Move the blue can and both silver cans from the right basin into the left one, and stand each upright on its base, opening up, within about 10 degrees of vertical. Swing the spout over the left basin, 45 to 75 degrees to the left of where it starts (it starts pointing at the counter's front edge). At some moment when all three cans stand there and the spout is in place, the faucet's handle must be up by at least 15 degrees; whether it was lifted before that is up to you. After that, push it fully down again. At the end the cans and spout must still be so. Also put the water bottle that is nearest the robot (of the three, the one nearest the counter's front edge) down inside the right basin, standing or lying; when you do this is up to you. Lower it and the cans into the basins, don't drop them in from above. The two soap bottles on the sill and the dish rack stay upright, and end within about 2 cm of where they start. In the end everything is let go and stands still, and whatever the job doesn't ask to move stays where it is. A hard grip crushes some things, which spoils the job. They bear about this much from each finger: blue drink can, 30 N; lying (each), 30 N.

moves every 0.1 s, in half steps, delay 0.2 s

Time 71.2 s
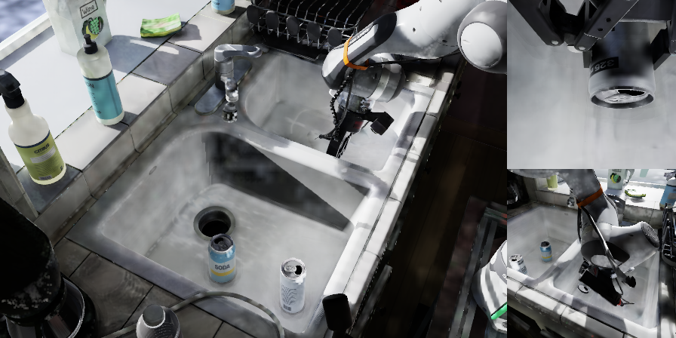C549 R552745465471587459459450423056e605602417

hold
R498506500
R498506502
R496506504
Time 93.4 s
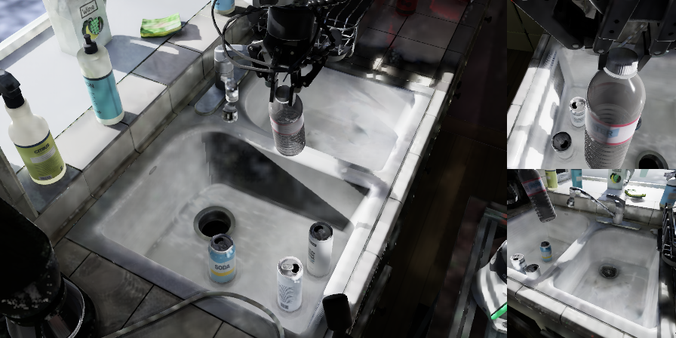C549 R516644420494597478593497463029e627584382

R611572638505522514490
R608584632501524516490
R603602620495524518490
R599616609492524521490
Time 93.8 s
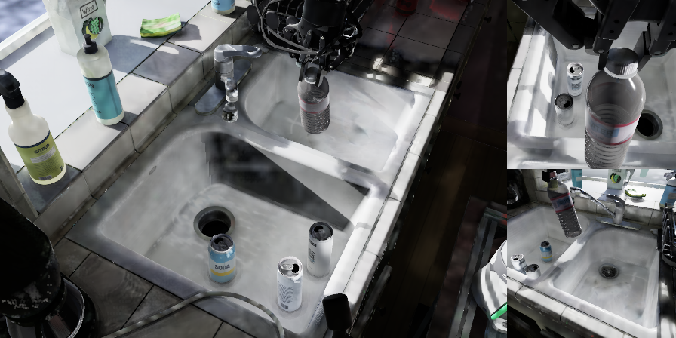C549 R531653443489598482587501451029e633583382

R583632590484524525490
R570644581480524528490
R554658572476520526490
R543666569474518524490
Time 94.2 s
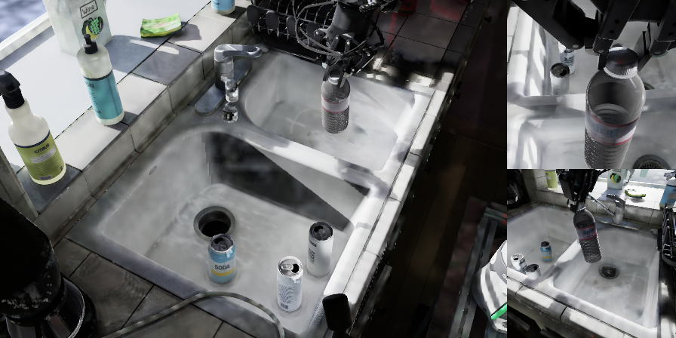C549 R546669460481596479580503440029e635584385

R527664560476514522490
R516658555477510520490
R507634544485506517490
R501610536491504515490
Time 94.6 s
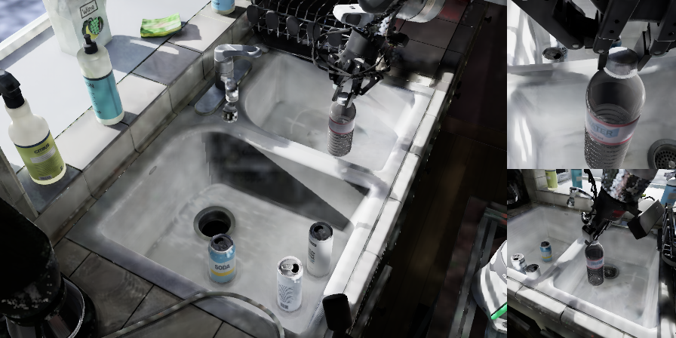C549 R553693469472590468574500433029e629586395

R494576531497504512490
R492552527499504512490
R494538523501504512490
R498532520503504512490
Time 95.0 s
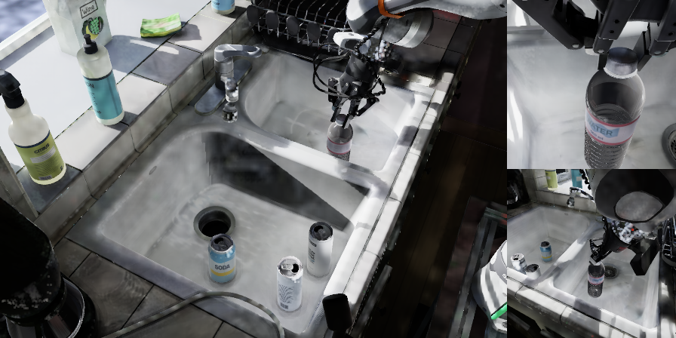C549 R555711472469587462573496432029e621590406

R500520520505504510490
R499510518505504510490
R499502516505502510490
R499498516505502510490
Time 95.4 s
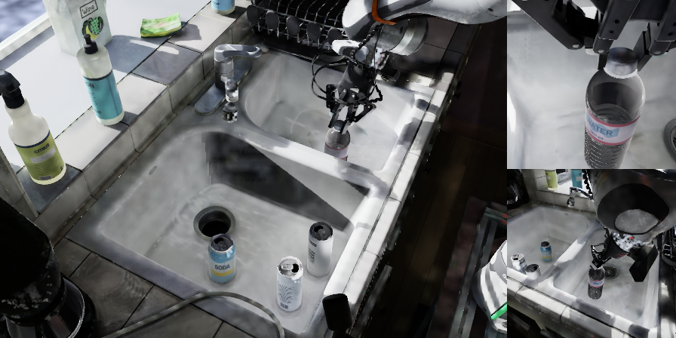C549 R554716473468587461573496432029e619592409

R499498514505504510490
R499498514505504510490
R503500512503504508490
R506502506
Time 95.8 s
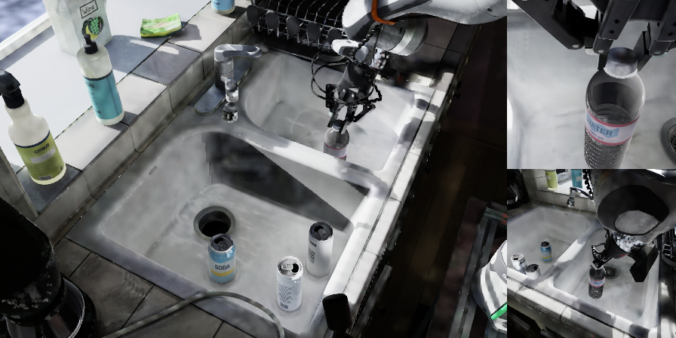C549 R553716474467586462573498432029e619592409

R506502500
R504502496
R502500494
R500500494
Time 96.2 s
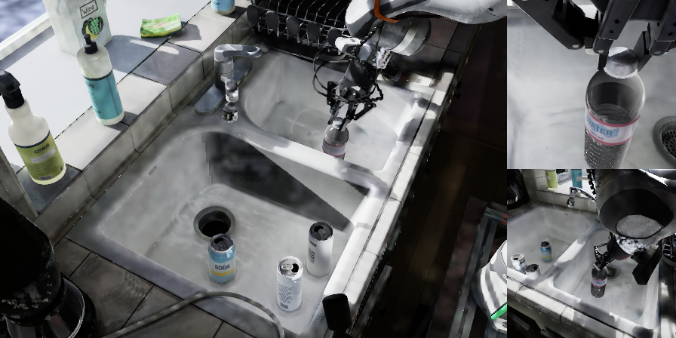C549 R554716476464586463572501431029e619592409

R500500494
R500500494
R500500494
R500500494
R500500494
R500500494
R500500496
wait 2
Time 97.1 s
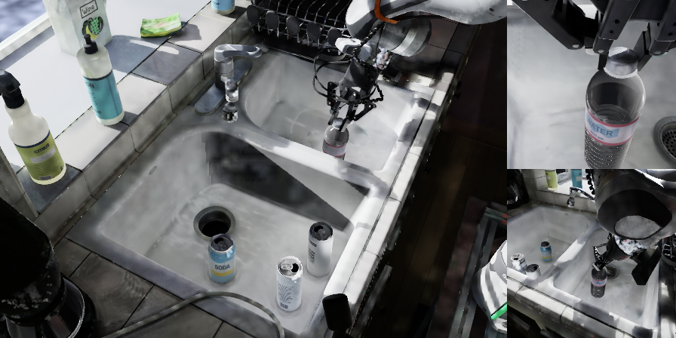C549 R554716475464586463572501431029e619592409

hold
hold
R500500500500500498531
R500500500500500498531
R500500500500500498531
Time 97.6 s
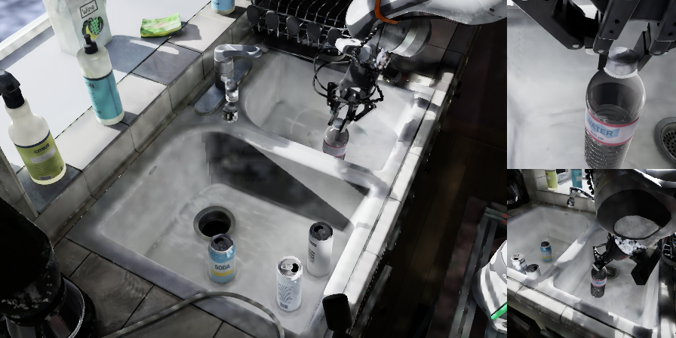C549 R554716475464586463572501431029e619592409

R500498502500500500521
R500496506502500500512
R500496506
R500496506
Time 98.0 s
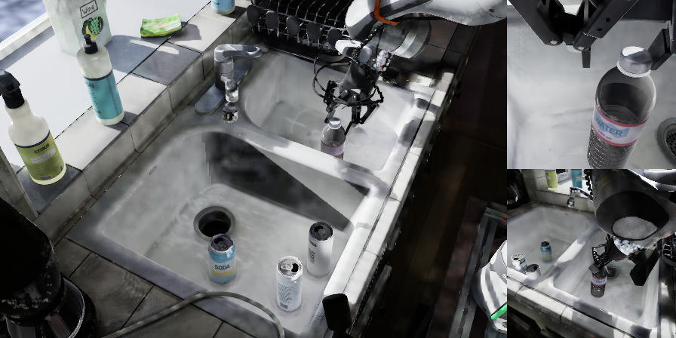C549 R554717474464586463572500431059e619592409

R500496506
R500496504
R500496504
R500496502
hold
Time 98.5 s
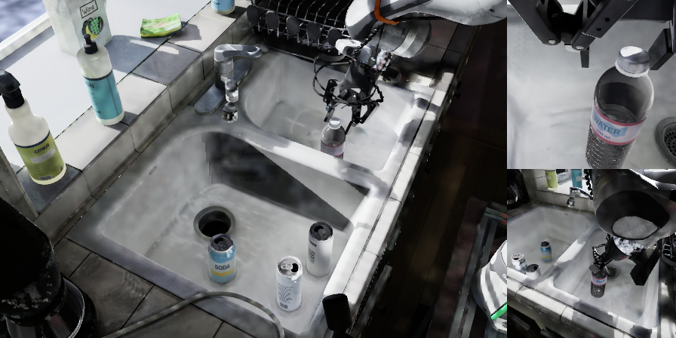C549 R554716474464586463572501431060e619592409

hold
R504486504
R506474506
R511452509
R515434509500502498500
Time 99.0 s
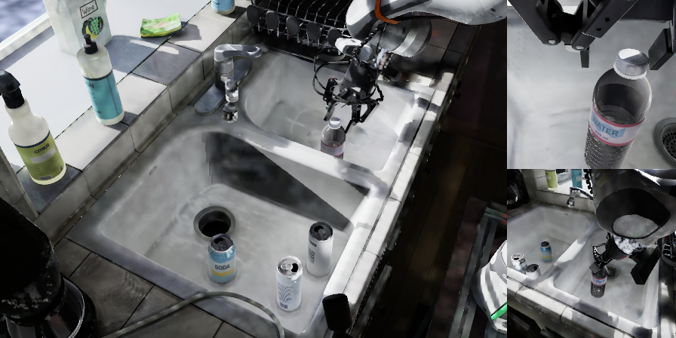C549 R554716475464586464572501431060e619592408

R518404503504508498500
R522378498508512497500
R511358491514514499500
R503348482520516498500
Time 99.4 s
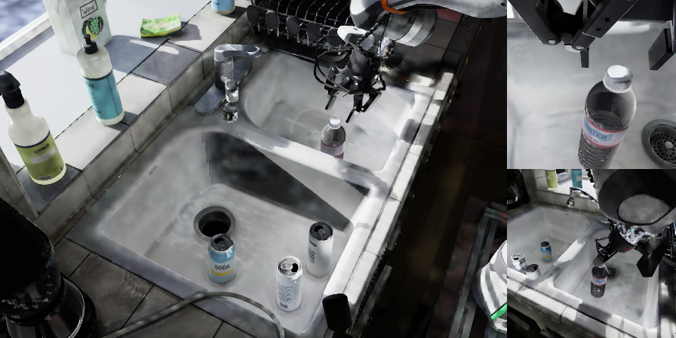C549 R554707478463588468571504430060e623589404

R476344478530516496500
R452346478538514495500
R420356482550512496500
R400366484556512498500
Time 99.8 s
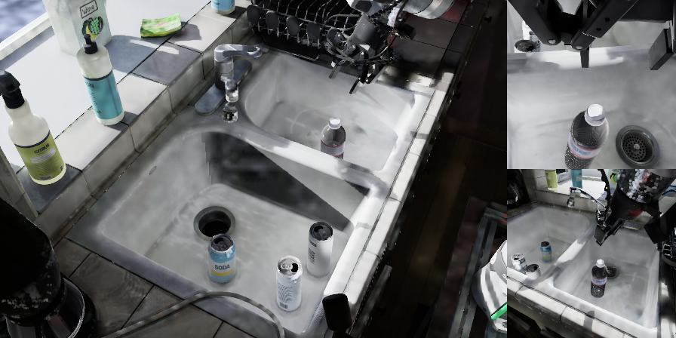C549 R553684480462591482566513426060e632585392

R389390488558512502500
R385410493556510504500
R390446502553508508500
R392472510547506510500
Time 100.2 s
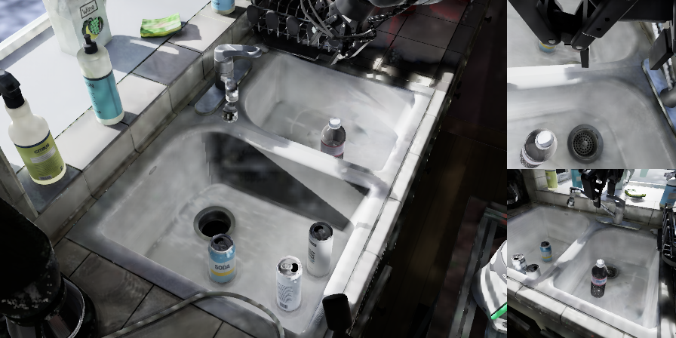C549 R537661479462592512563535431060e638583381

R400510524539506511500
R400538536533504512500
R406572551523502510500
R409596563515502509500
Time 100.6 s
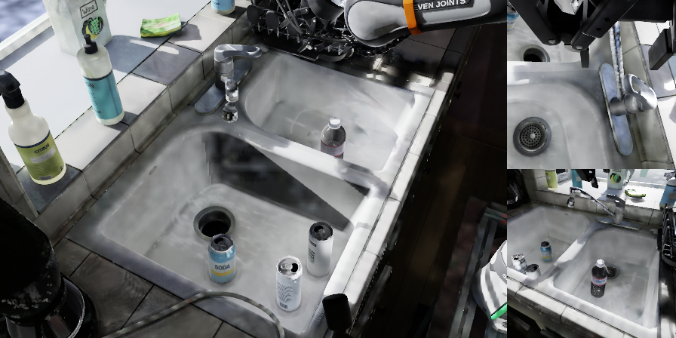C549 R520653479457583536559556442060e635583380

R421606568508502505500
R427602568502504504500
R438582561
R450564552
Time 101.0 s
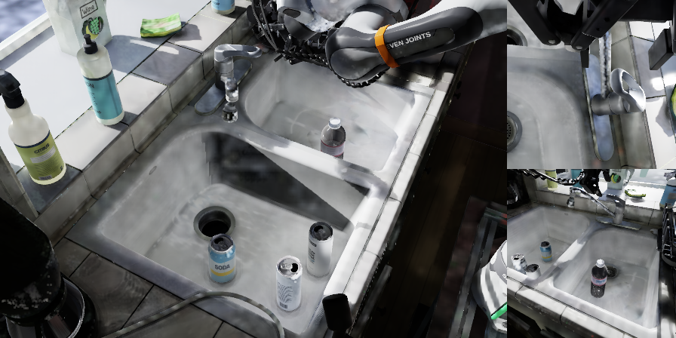C549 R509664485454577544557564448060e626585388

R465540539
R478524530
R488514521
R493512517
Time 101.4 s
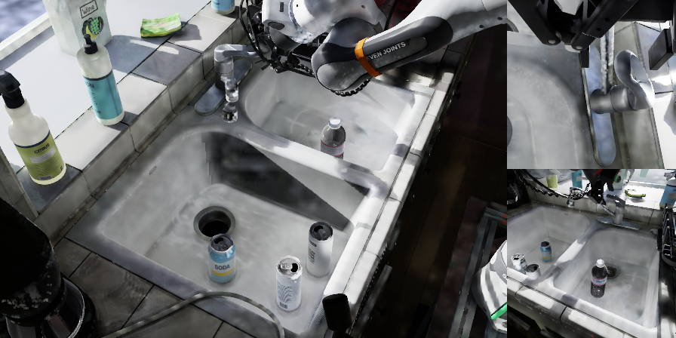C549 R503672490453577544556564448060e619588397

R495512514
R497514514
R497514514
R497512510
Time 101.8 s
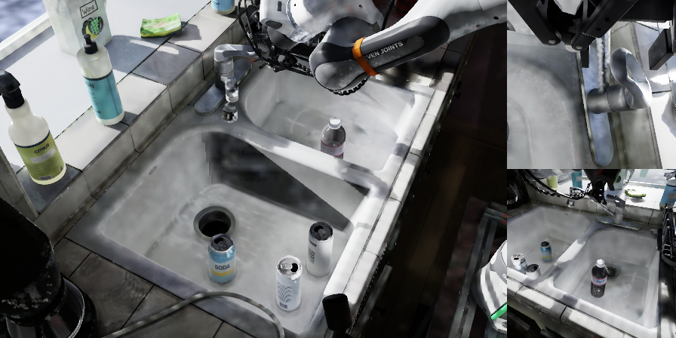C549 R502672491453576544556565448060e618588398

R498508506
hold
hold
R500496496
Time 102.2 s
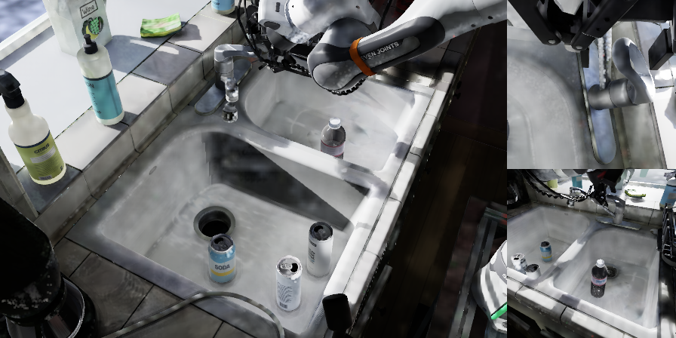C549 R501674493454577544555564447060e617589399

R502496496
R502498496
R504500496
R504500498
R504500498
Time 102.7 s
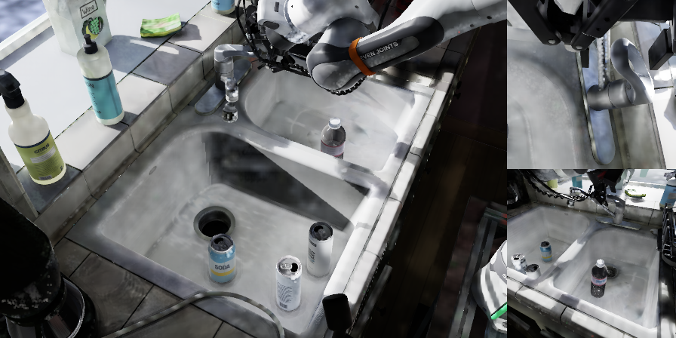C549 R501674493454577544555564447060e617589399

R504500498
R504500498
R504500498
R504500498
R504500498
R504500498
R504500498
R504500498
R491484511
R478468522
R461450537
R446438550
R442446551
R440456551
R447476542
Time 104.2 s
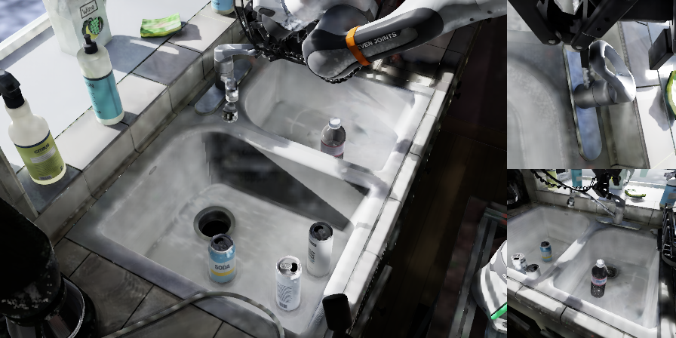C549 R499666496455577546555564446060e617589400

R456492533
R466502525498494502500
R471506518498494500500
R475504516
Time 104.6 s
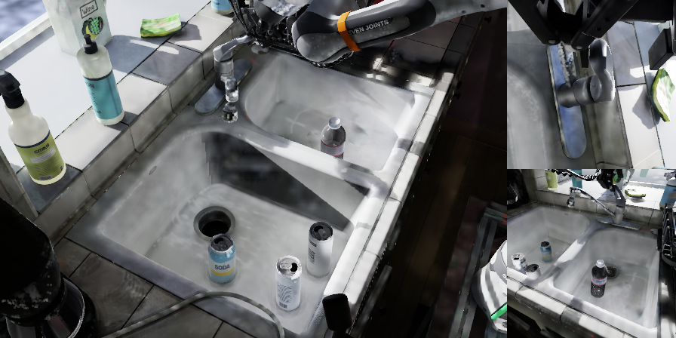C549 R495662500455577546554564446060e615591402

R479502512
R485500509
R490498505
R496498500
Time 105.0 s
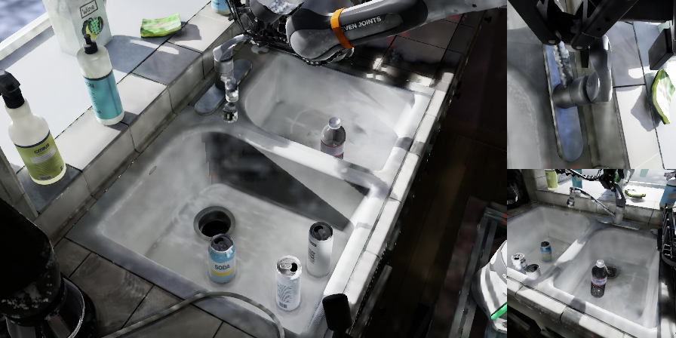C549 R492663501454577545555564447060e613592404

R500496498
R500494498
R500494498
R509504481
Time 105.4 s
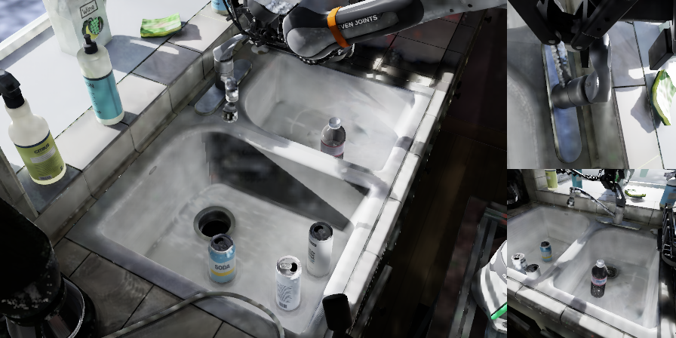C549 R492663502454577544556563447060e612593404

R516514467
R528528448
R541542433
R559554429
R571556430
R570550441
R566540449
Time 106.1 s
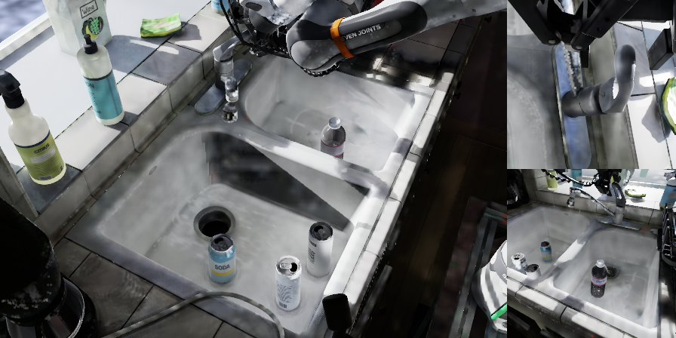C549 R493668496453577543557563448060e613592403

R561534457
R557534460
R555532460
R555534462
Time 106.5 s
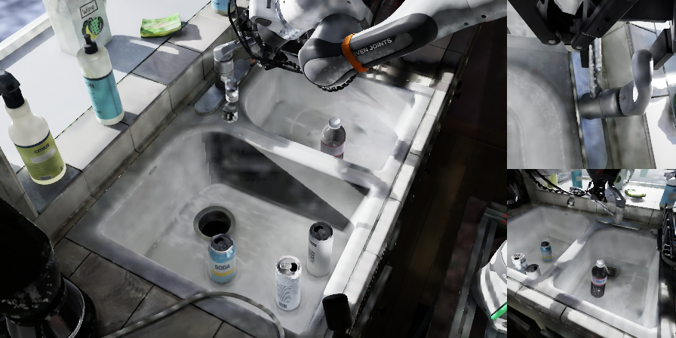C549 R497672492453577543557564448060e615590400

R550528466
R544522471
R538518473
R536514475
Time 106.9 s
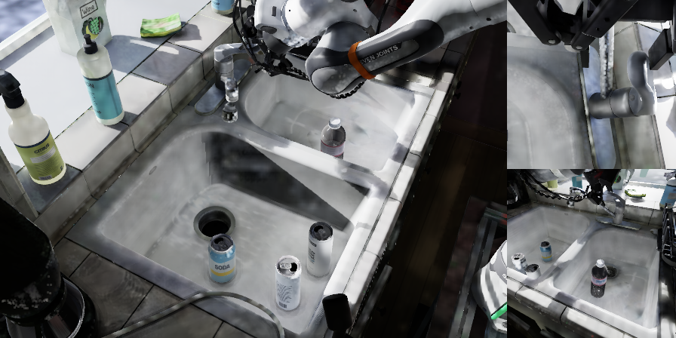C549 R499674490453577543557564448060e617589399

R532516477
R525518480
R517518485
R509516491
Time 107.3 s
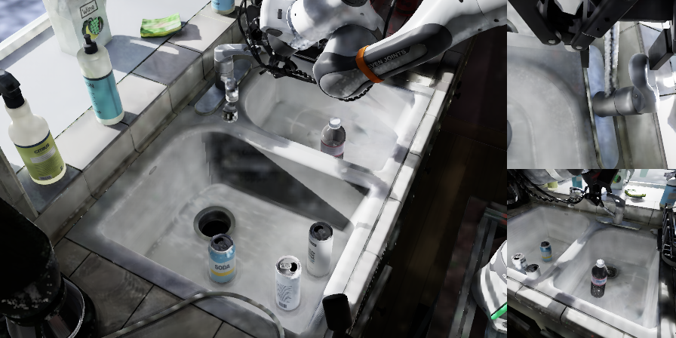C549 R502674488453576545556565448060e619588397

R504514496
R502516496
R502516498
R502516498
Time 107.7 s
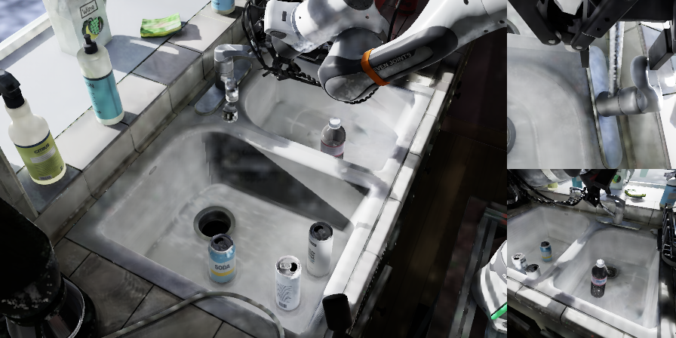C549 R504675487453576545555565448060e620587396

R492506505
R483496513
R479490518
R476484522
R483464513498500498527
R492444505498500498528
R507410487500498498524
R522380472500496498514
R527366462500496496505
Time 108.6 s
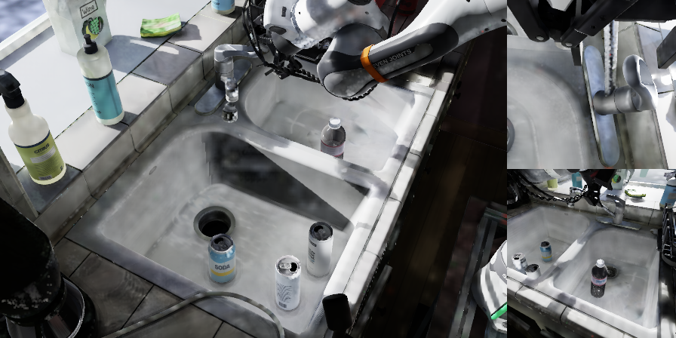C549 R504672488453576545554565447078e621587394

R533368455
R529396458498496496500
R521422464498494496500
R508458477498494496500
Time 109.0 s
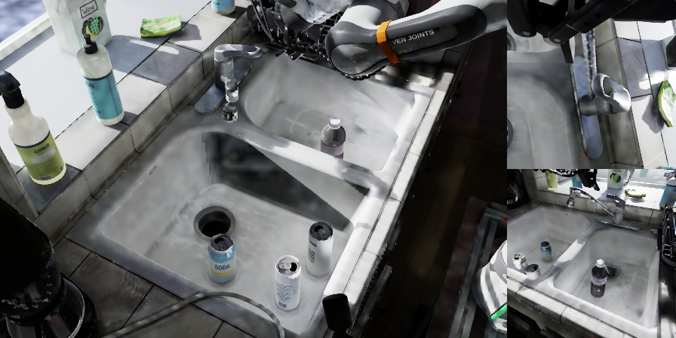C549 R509654484454575547553566447087e628584386

R499480488498494496500
R492494495496494498500
R488498497496494498500
R486494499498492498500
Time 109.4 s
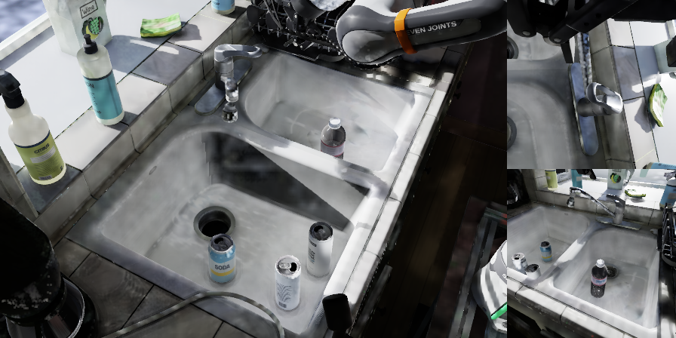C549 R512647480454575547553566447087e633583381

R486492499498492498500
R486492499498494498500
R486490501
R486492503
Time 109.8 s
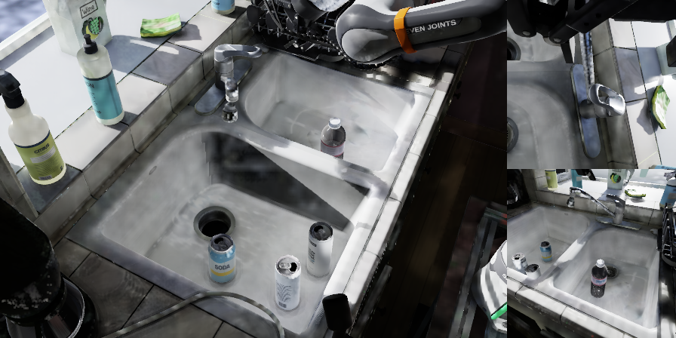C549 R512647480454576545554565447087e634583381

R490494505
R492500507
R496504506
R498504506
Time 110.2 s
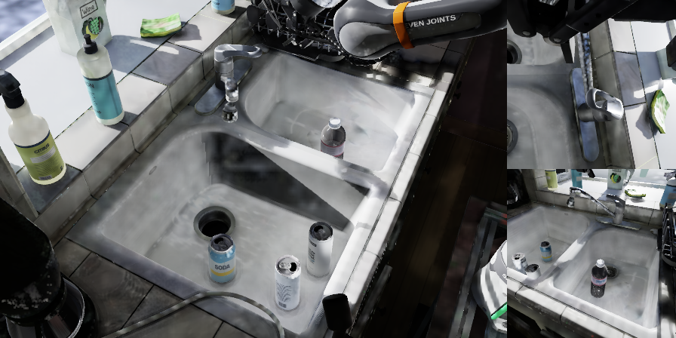C549 R511646479453577544555564447087e633583381

R500504504
hold
R502498502
R502498502
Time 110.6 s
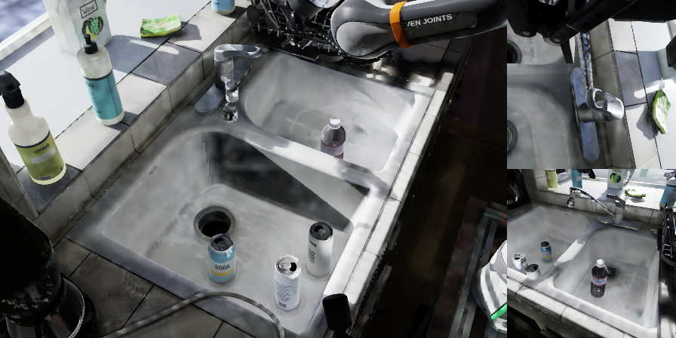C549 R510646480454577544556564447087e632583382

hold
hold
hold
hold
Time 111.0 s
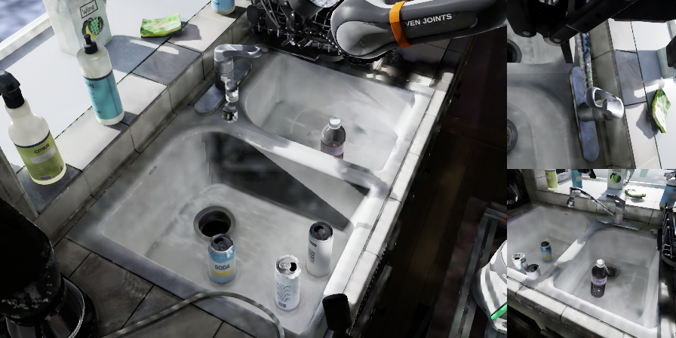C549 R510646480454577544555564447087e632583382

hold
hold
hold
hold
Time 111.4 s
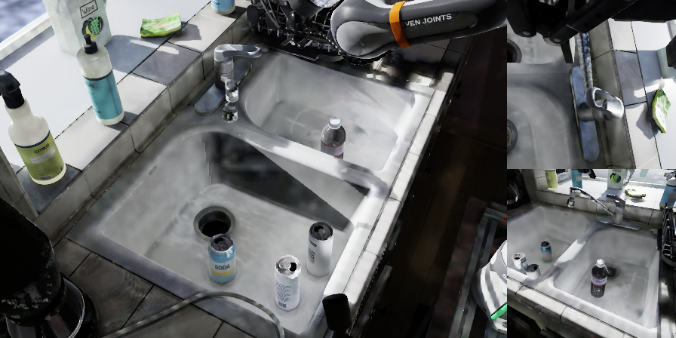C549 R510646480454577544555564447087e632583382

hold
hold
hold
hold
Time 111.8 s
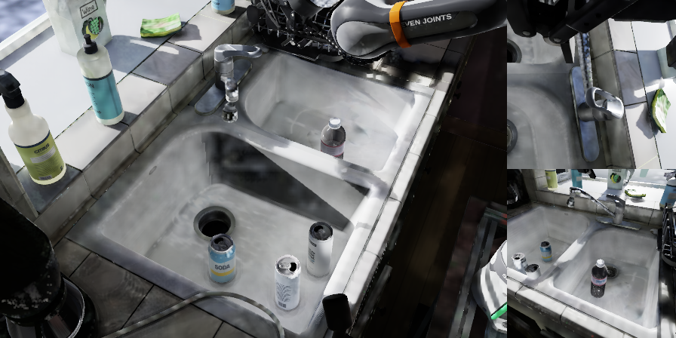C549 R510646480454577544555564447087e632583382

hold
hold
hold
hold
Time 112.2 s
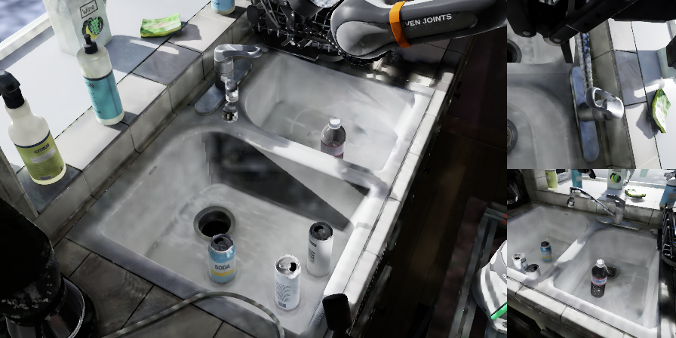C549 R510646480454577544555564447087e632583382

done
